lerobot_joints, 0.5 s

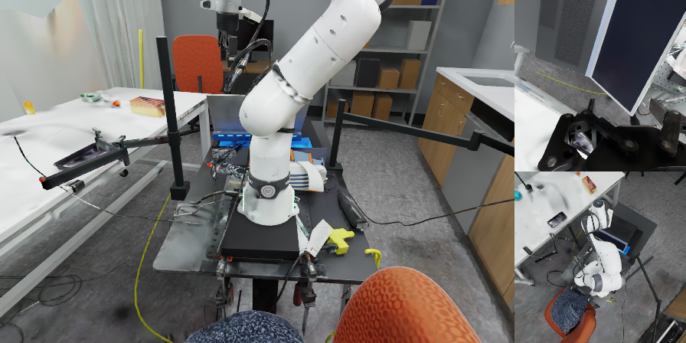R joints -105 -41 -42 -134 -27 105 -68, 165 -389 380, 6 -8 -99, -40 91 -10, 88. Camera 2 737 563, 4 -87 -48, -100 -5 1
{"j1.pos": -104.9, "j2.pos": -41.4, "j3.pos": -41.8, "j4.pos": -134.0, "j5.pos": -26.8, "j6.pos": 105.3, "j7.pos": -67.5, "grip.pos": 100}

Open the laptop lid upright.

{"j1.pos": -114.2, "j2.pos": -47.6, "j3.pos": -40.5, "j4.pos": -138.8, "j5.pos": -28.4, "j6.pos": 99.6, "j7.pos": -60.2, "grip.pos": 100}
